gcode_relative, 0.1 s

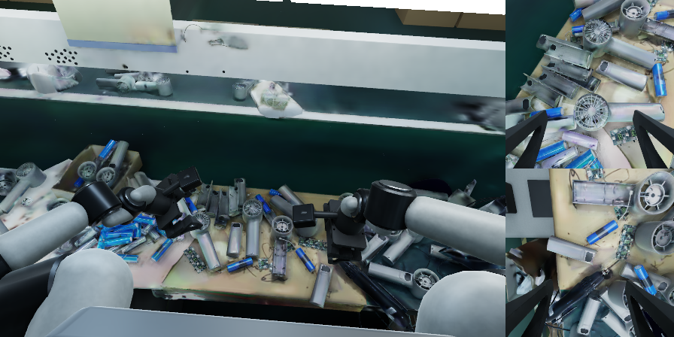R 344 -149 140, 3 13 -99, 100 1 3, 76. L 418 173 118, 38 -56 -73, -88 -46 -10, 89. Camera -24 10 758, 68 3 -73, 8 -100 3

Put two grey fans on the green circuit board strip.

T1 G91 G1 X5.9 Y5.3 Z0.6 A0.9 B-0.4 C0.2 S75.7
